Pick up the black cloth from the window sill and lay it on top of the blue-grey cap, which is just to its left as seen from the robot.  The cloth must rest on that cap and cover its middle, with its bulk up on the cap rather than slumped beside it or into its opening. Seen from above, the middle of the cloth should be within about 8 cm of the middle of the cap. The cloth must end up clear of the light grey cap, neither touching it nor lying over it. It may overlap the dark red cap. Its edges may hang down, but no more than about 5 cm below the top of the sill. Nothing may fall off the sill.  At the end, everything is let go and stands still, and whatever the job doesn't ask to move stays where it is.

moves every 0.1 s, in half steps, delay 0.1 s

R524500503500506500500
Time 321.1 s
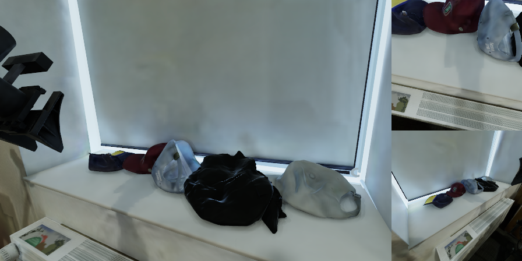C513 R424538350525569568594498466073

R548498505502512500500
R574498508502518500500
R589504514502522500500
R583512518498518502500
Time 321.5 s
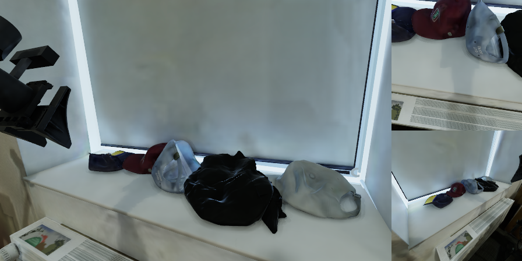C513 R432535350532566568591499459073

R580518519498516502500
R582516520498516502500
R584514520500516502500
R586514520500516502500
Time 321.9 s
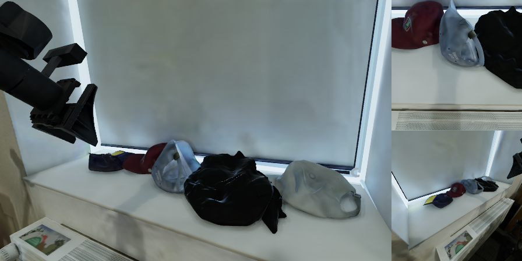C513 R447535351542566563584499446073

R584514520500516502500
R577516517500514502500
R559518515498510502500
R549518514498510504500
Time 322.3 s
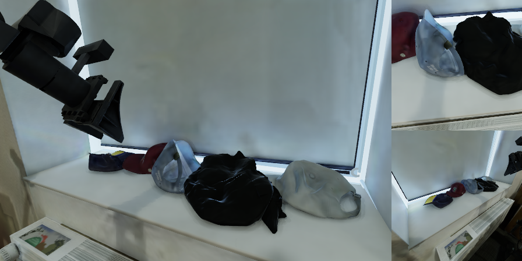C513 R458534353548564560579499439073

R541520513498508504500
R541520511498508504500
R536524506496508504500
R532524506495508506500
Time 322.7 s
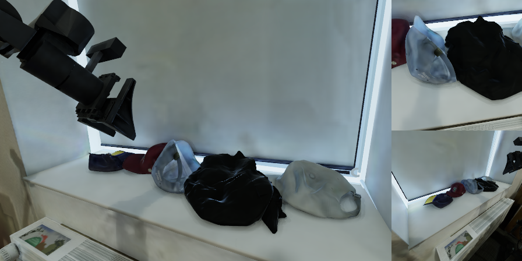C513 R464534354550563559577499436073

R528524505495508506500
R528524505497508506500
R528526503497508506500
R528528503495508506500
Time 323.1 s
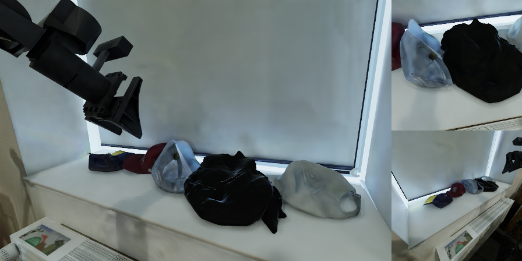C513 R467533354552563558575499434073

R522528505495506506500
R515526506495506506500
R512526503495504506500
R510526503495504506500
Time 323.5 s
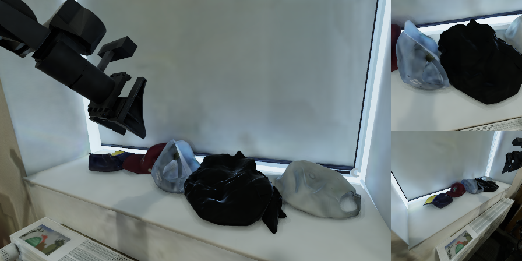C513 R469533355552563558574499433073

R510528501495504506500
R510528501495504506500
R508526501495504506500
R506516499
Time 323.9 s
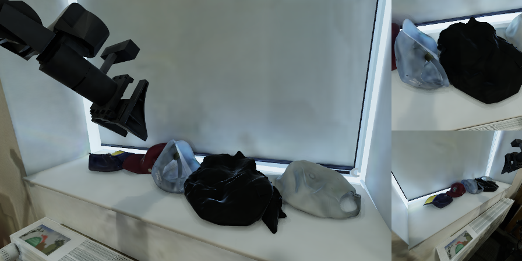C513 R470536355552565556574499433073

R502506498
hold
hold
hold
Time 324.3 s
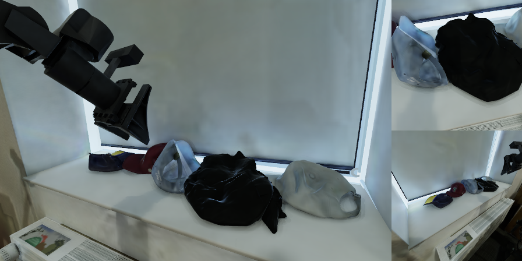C513 R470537355552565555573500432073

R517512512502504498500
R535526526502510496500
R554540540504514496500
R565550548505518494500
R567542550507518493500
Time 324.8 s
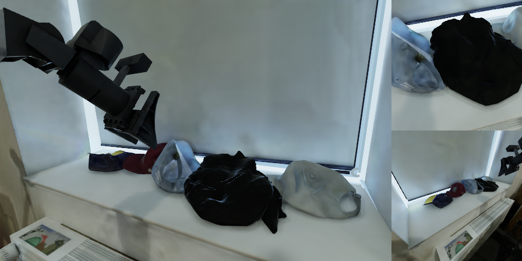C513 R475544359555566552569499428073

R571532550509520489500
R572524553511520489500
R574526555512520487500
R554516540509514491500
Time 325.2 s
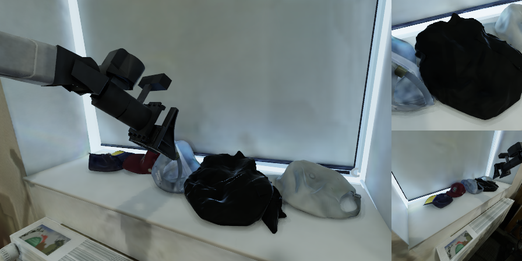C513 R484551366561563548563499422073

R552522536507514491500
R556524539507516491500
R567530550509518491500
R550528536507514493500
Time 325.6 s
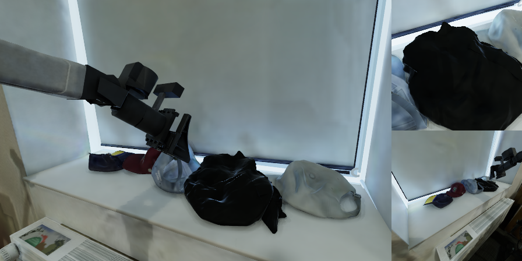C513 R494556373567559545556499417073

R548532534505514494500
R552534536505516494500
R565534548507518491500
R546532534505514494500
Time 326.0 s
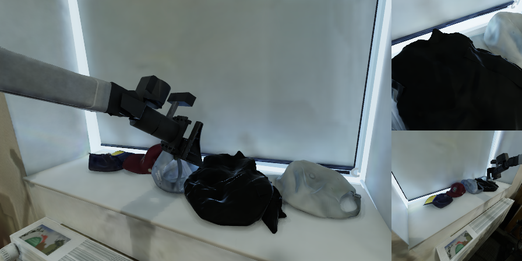C513 R501561378571557541551499414073

R543540529504514496500
R548540534504516496500
R556540541505516494500
R550552534503514494500
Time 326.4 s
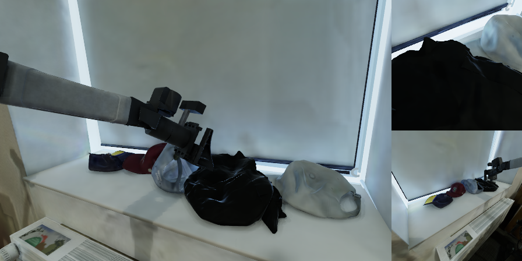C513 R509566385576553537544500410073

R541560525500512498500
R534564516500510500500
R531560514500506500500
R527560509
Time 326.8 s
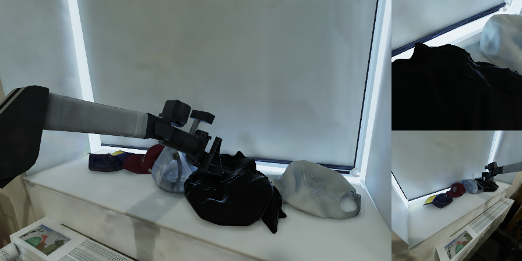C513 R516574390579551534539501408073

R527558511
R517542508
R513540508
R511538507
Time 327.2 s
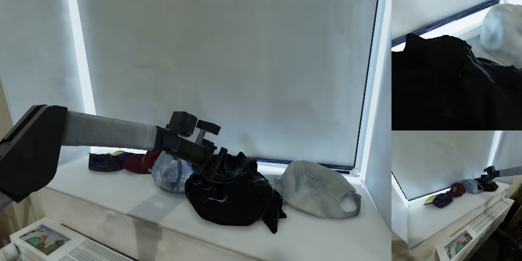C513 R519581391579552532537501407073

R515542508
R512544503
R508542499
R506542497
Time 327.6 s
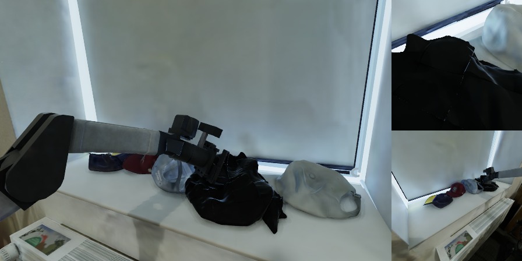C513 R521583393580550533537502407073

R506546497496500504500
R506552499494498503500
R504554496494498503500
R502552496493498505500
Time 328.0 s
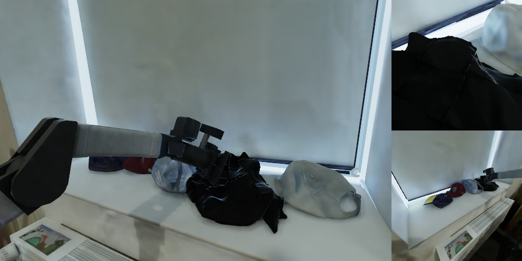C513 R523585393581549533537502407073

R499548494493498505500
R497546494491498505500
R493544493491498505500
R495544493491498505500
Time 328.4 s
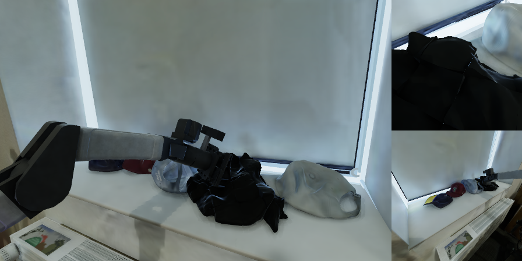C513 R524586394581548533537503407073

R495542493491498505500
R493542493491498505500
R493540493491498505500
R493534493491498505500
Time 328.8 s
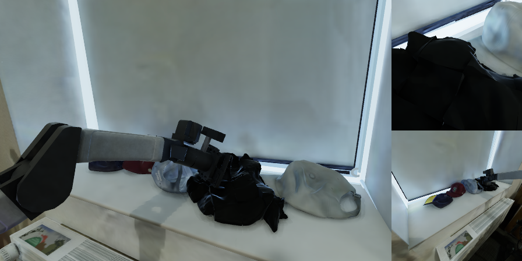C513 R524587394581548533536503407073

R493530493493498505500
R493524493493498505500
R493522493493498505500
R493520493493498505500
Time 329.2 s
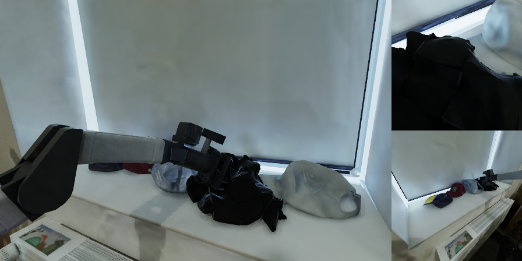C513 R524588394581549533536502407073

R493520493493498505500
R493520495493498505500
R493518493493498505500
R493518493493498505500
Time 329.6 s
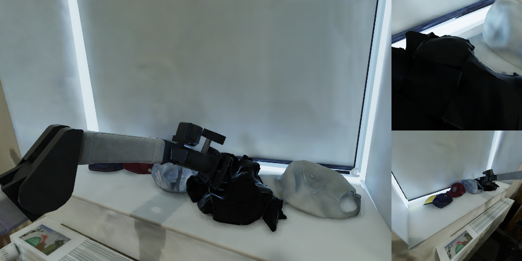C513 R524589394581549533537502407073

R493516493495500506500
R493514493496500504500
R495512493
R494510495
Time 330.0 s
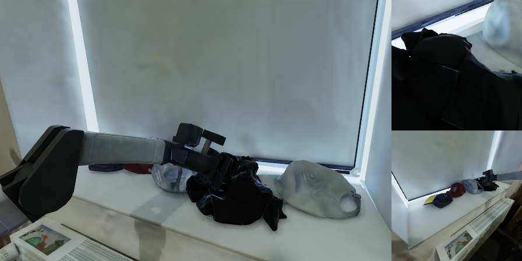C513 R524589393581550532537501407073

R494508495
R496508498
R496506498
R496504500
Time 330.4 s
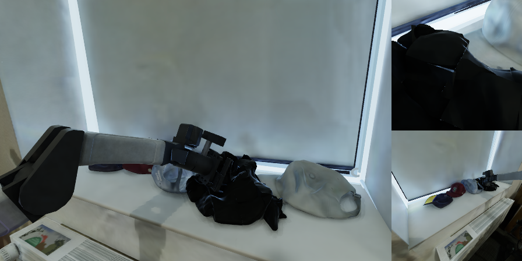C513 R523590393580550532537501407072

R496502500
hold
hold
hold
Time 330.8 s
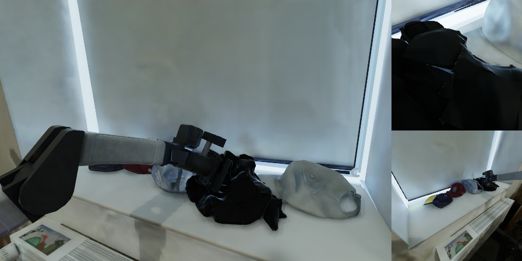C513 R523591392580551532537500407072

hold
R498496502
R498494502
R498494502
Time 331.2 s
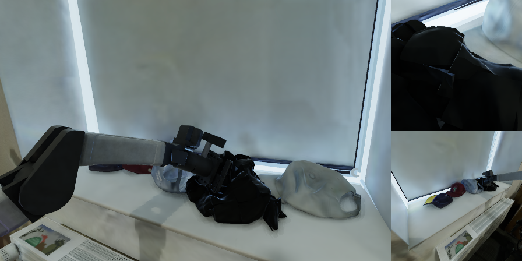C513 R523591392580551531537500407072

R500494502
R500494502
R498494504
R500494502
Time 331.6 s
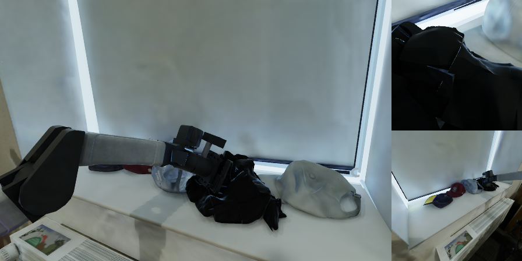C513 R523591392580551531537500407072

R500494502
R500494502
R500494502
R500494502
R500494502500500500460
R500494502500500500460
R498494504502500500460
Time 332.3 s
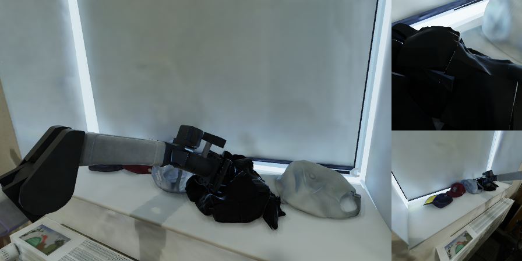C513 R523591392580551531537499407054

R498498504502500502460
R498498504504500502460
R498502504504500502460
R500500500500500500460
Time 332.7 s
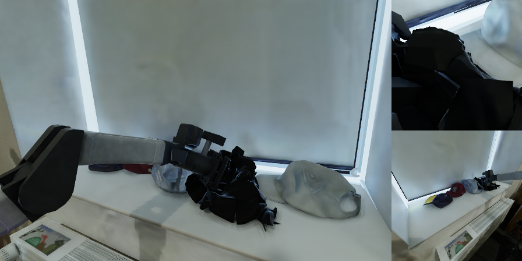C513 R524590392581550531537498407044

R500500500500500500460
R500498500500500500460
R502498498502502500460
R504472496502502498461
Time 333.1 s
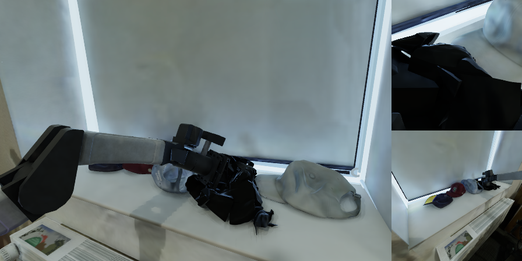C513 R523590392580551532538498407040

R505448493504502496461
R507418489507502495490
R510390487509502493490
R516362488513502489490
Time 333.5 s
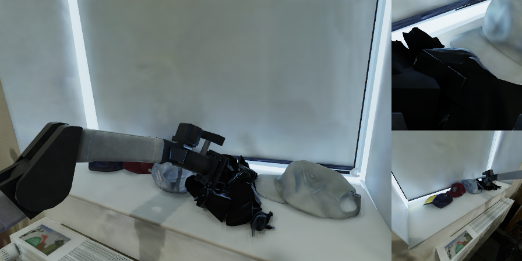C513 R522590390579553531538497408038

R523332491518502484490
R529334497520502480490
R531334508525502477490
R532338518527502475490
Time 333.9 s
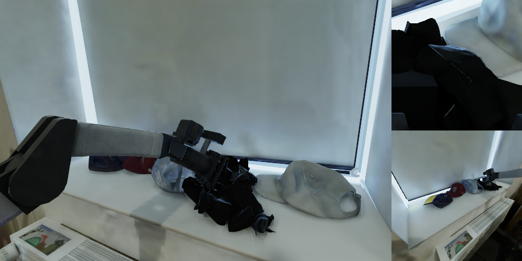C513 R520589386576558528538493408037

R531340524529502473490
R533340524531502473490
R533338526531502473490
R531344526529502473490
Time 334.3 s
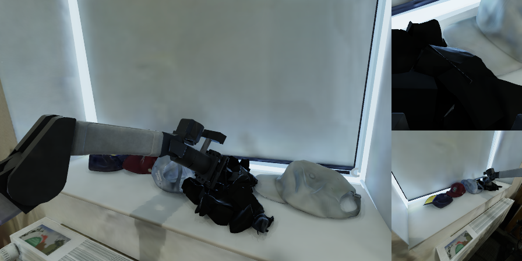C513 R520588385577558527538493408037

R529358526529502475490
R524354521527500477490
R520354514525500477490
R509344507523496478490
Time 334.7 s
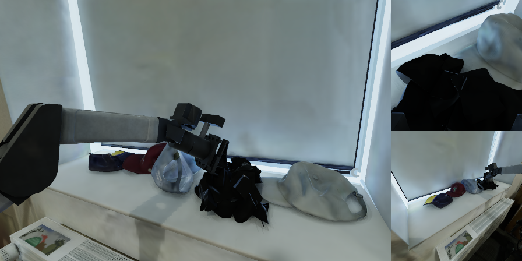C513 R522574387580552531538497407037

R500338502519494478490
R488336499516488480490
R476344495512486481490
R469358492510484485490
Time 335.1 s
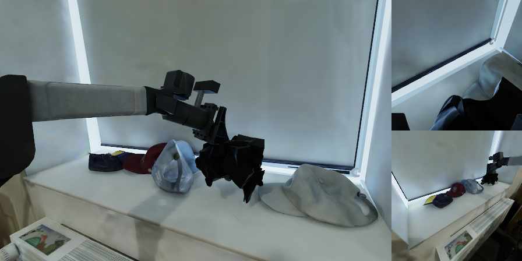C513 R523544387584537538540503409037

R465378490505482489490
R465396492501482490490
R467406492499482492490
R472418495499486494490
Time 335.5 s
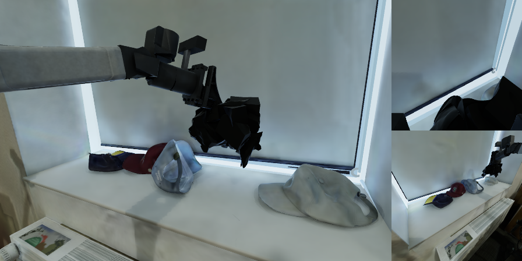C513 R520523386584529545546505411037

R476426495501488494490
R484454498498490496490
R492496503496494500490
R497528506491496505490
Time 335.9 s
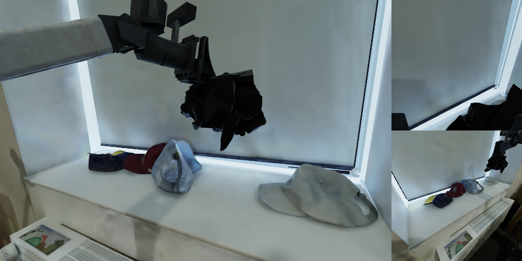C513 R517508385583522550550505414037

R499538508491496507490
R501534508493496505490
R503526510496496504490
R505522511
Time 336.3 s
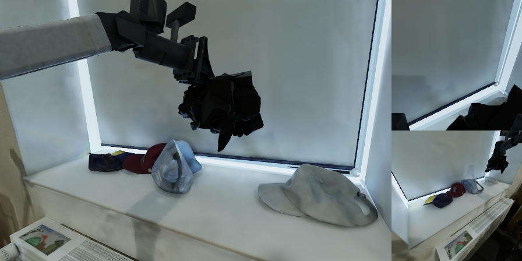C513 R516509384582525551551504414036

R505522509
R507524509
R509530511
R507530509
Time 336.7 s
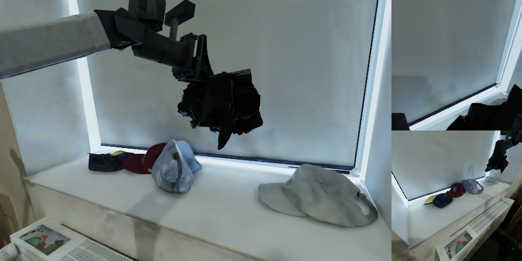C513 R516508384582525552552504415036

R507524507
R502510502
hold
hold
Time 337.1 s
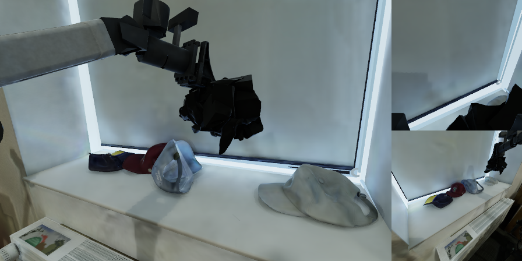C513 R517511385582527551552503415036

hold
hold
R500494500
R500488500
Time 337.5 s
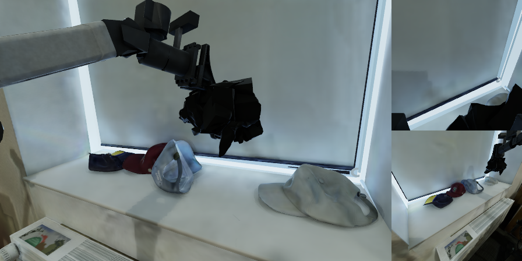C513 R517513385581528551552503415036

R500486500
R500486500
R500486500
R482488520505494494490
R461488540507488495490
R441492556507482493490
R422472567511476491490
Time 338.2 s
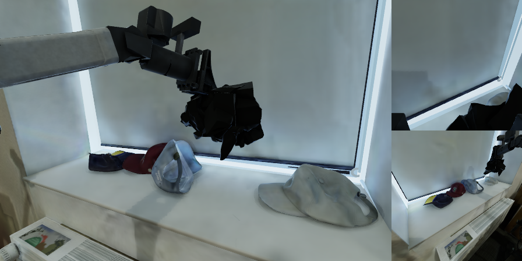C513 R517518387581529551553503415036

R416444567516474488490
R414420569520472484490
R418414561522474482490
R428420550520478484490
